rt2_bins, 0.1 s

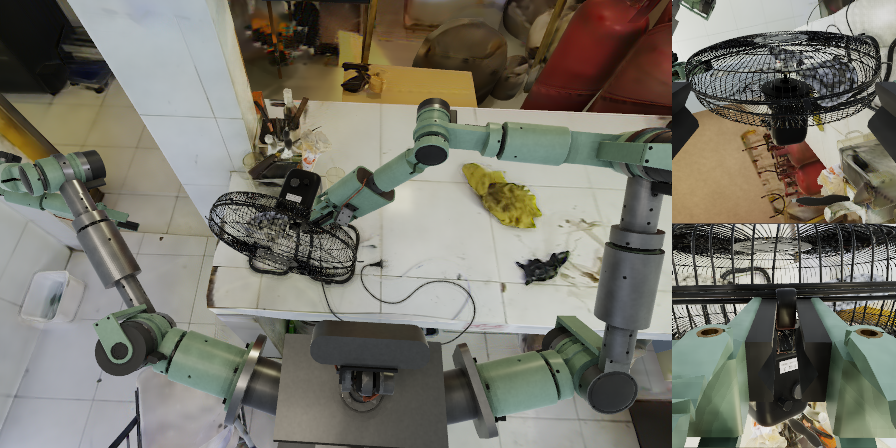R 314 99 470, 5 58 -81, 14 80 58, 9. L 330 586 359, -10 -97 -23, 21 21 -95, 75. Camera -114 37 1235, 47 3 -88, 6 -100 0

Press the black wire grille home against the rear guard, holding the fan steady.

0 128 128 127 128 128 128 255 128 128 128 128 128 128 0
